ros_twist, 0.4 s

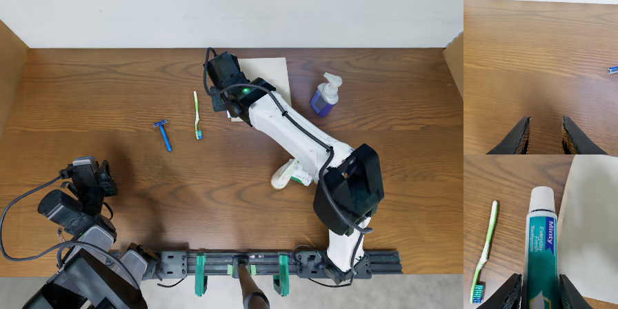R 459 40 171, 60 13 -79, 23 -97 1, 26. L 265 395 109, 91 13 -39, 14 -99 0, 24. Camera 62 31 792, 32 0 -95, 0 -100 0

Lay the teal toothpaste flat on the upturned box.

right_twist: {linear: {x: 0.096, y: -0.108, z: 0.005}, angular: {x: 0.01, y: 0.00, z: -0.24}}
right_gripper: {position: 0.015}
left_twist: {linear: {x: 0.000, y: 0.000, z: 0.000}, angular: {x: 0.00, y: 0.00, z: 0.00}}
left_gripper: {position: 0.024}
